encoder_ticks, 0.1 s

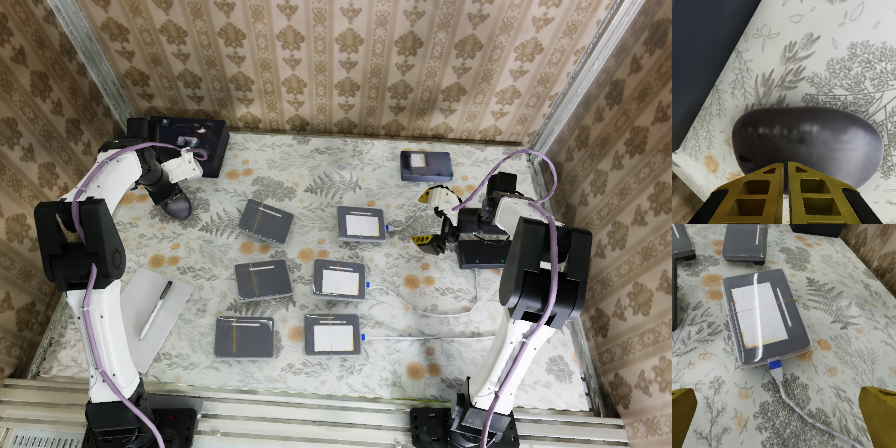R joints -15 117 75 -35 -64 -87, 421 -252 102, 31 84 -44, 95 -25 18, 92. L joints 2 133 110 -47 -1 60, 528 352 57, 34 4 -94, -77 -57 -30, 0. Camera -83 -50 884, 53 -1 -85, 0 -100 1
1875,3380,2906,1649,1325,1054,92,2071,3559,3302,1510,2042,2736,0

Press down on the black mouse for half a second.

1875,3380,2906,1649,1325,1054,93,2071,3563,3278,1523,2048,2740,0
